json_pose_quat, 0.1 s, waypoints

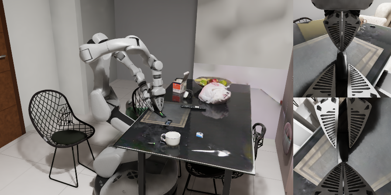R 424 95 46, 14 -12 -98, 66 75 1, 0. L 374 139 20, 61 -55 -57, -67 -75 0, 35. Camera 962 -1668 813, -32 88 -34, 94 34 0
{"right": {"position": [0.424, 0.095, 0.046], "rotation": [0.089, 0.353, 0.931, -0.031], "gripper": 0.000}, "left": {"position": [0.374, 0.139, 0.020], "rotation": [0.164, 0.828, -0.316, 0.433], "gripper": 0.035}}

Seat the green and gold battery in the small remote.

{"right": {"position": [0.427, 0.090, 0.037], "rotation": [0.100, 0.352, 0.930, -0.036]}, "left": {"position": [0.374, 0.139, 0.019], "rotation": [0.162, 0.829, -0.313, 0.434], "gripper": 0.028}}
